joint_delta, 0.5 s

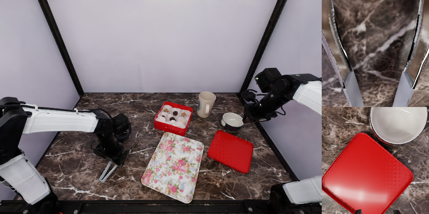R joints 11 76 73 -67 0 -1, 285 -360 193, 33 5 -94, 15 -99 0, 29. L joints -43 94 56 -52 0 -18, 193 219 33, -1 1 -100, -43 -90 0, 90. Camera -171 11 658, 76 0 -65, 0 -100 0

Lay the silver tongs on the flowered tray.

R500500500500500500499 L500516481540498501499
